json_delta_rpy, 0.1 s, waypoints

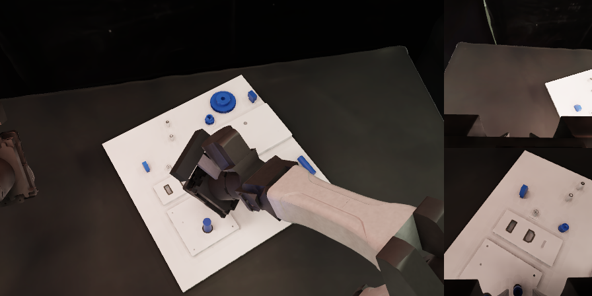R 297 -60 51, 42 45 -79, 75 -66 3, 31. L 339 246 220, 75 1 -66, 0 -100 -1, 27. Camera -4 -3 809, 47 -12 -87, -25 -97 0

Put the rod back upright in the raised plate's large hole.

{"right": {"position": {"x": -2.3, "y": 2.4, "z": -11.7}, "rotation": {"roll": -0.1, "pitch": 1.6, "yaw": -0.3}}, "left": {"position": {"x": 0.2, "y": 0.0, "z": 0.4}, "rotation": {"roll": 0.2, "pitch": -0.1, "yaw": 0.7}, "grip": 0.37}}
